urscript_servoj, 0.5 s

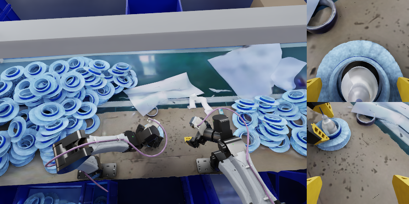R joints 13 27 21 -41 -32 -30, 156 -184 129, 44 65 -62, 82 -57 0, 89. L joints -68 88 39 -8 -19 -27, 181 17 52, 50 -34 -80, -57 -82 -2, 92. Camera -117 0 956, 48 0 -88, -5 -100 -2
servoj([0.2204, 0.4686, 0.3729, -0.7223, -0.5611, -0.5169]) # right
rq_move(12) # right
servoj([-1.1799, 1.5440, 0.6771, -0.1391, -0.3397, -0.4627]) # left
rq_move(2) # left

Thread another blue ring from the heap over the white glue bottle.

rq_move(10) # right
servoj([-1.2728, 1.2655, 0.7163, -0.4993, -0.3942, -0.5573]) # left
rq_move(0) # left
